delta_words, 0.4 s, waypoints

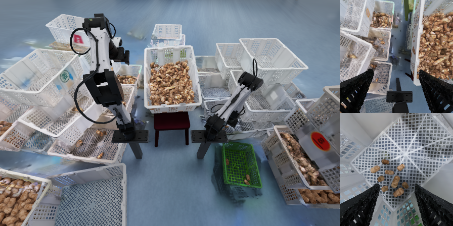R 466 908 636, 23 90 36, 81 3 -58, 72. L -270 419 680, 2 88 47, 100 -2 1, 94. Camera 1039, 1 78 62, 100 -1 0

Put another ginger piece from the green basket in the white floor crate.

R left 57 up 66 near 58 tipnear 11 cw 11 tipleft 13 open 1 L right 0
